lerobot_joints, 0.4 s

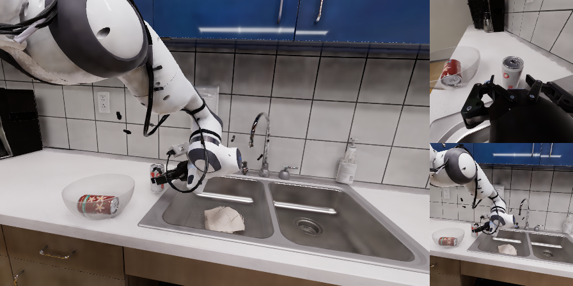R joints -18 54 -7 -81 74 100 43, 705 -54 65, 27 88 -40, 95 -30 -1, 87. Camera 27 -340 384, 97 11 -23, 13 -99 6
{"j1.pos": -18.3, "j2.pos": 54.5, "j3.pos": -6.6, "j4.pos": -81.4, "j5.pos": 73.8, "j6.pos": 99.7, "j7.pos": 42.5, "grip.pos": 100}

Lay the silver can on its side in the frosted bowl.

{"j1.pos": -16.5, "j2.pos": 55.4, "j3.pos": -5.3, "j4.pos": -81.8, "j5.pos": 76.0, "j6.pos": 104.2, "j7.pos": 42.2, "grip.pos": 54}
